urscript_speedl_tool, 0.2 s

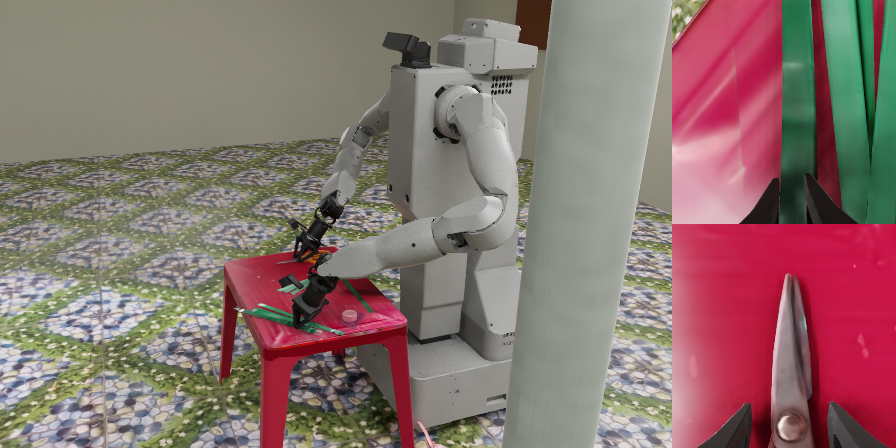R -131 854 2001, -57 78 -27, -36 6 93, 39. L -106 852 1529, -43 89 16, 50 9 86, 13. Camera 870, 0 34 94, 100 0 0

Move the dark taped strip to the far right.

speedl(in_tool([0.000, 0.000, 0.000, 0.00, 0.00, 0.00]), a=5) # right
rq_move(139) # right
speedl(in_tool([0.015, 0.010, -0.028, 0.00, 0.00, 0.00]), a=5) # left
rq_move(240) # left
